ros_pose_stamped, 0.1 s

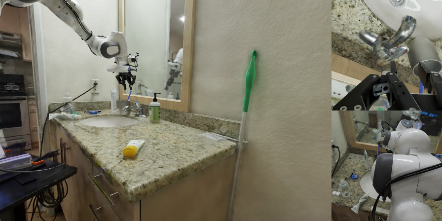R 672 -181 202, 40 8 -91, -14 99 3, 39. Camera -269 -847 228, 91 38 -15, 39 -92 3
pose: {position: {x: 0.6720, y: -0.1805, z: 0.2020}, orientation: {x: -0.065, y: 0.976, z: 0.028, w: 0.207}}
gripper: {position: 0.0387}

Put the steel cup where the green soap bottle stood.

pose: {position: {x: 0.6974, y: -0.1495, z: 0.2020}, orientation: {x: -0.138, y: 0.967, z: 0.075, w: 0.203}}
gripper: {position: 0.0331}
